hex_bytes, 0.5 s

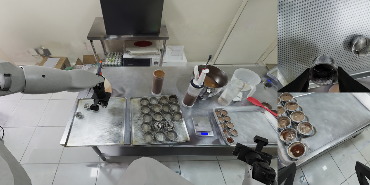R 556 726 211, 47 63 62, 86 -15 -49, 89. L -230 743 502, -3 100 -1, -97 -3 24, 41. Base. Head 31 51. Camera 825, 0 78 63, 100 0 0

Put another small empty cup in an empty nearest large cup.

80080080080080080001A9960EC7C380E7E9564925800800800800800
